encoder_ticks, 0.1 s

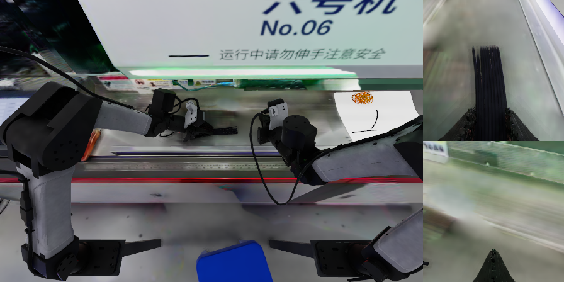R joints 32 111 35 55 13 2, 407 -152 62, 89 28 -35, 32 -95 6, 0. L joints -25 134 72 18 57 41, 384 24 12, 0 -93 -38, -100 1 -3, 24. Camera 55 12 560, 46 1 -89, 0 -100 -1
2416,3310,2447,2673,2196,2076,0,1766,3571,2867,2252,2694,2511,24

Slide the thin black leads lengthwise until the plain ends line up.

2422,3328,2462,2672,2205,2079,0,1766,3571,2867,2251,2693,2511,40
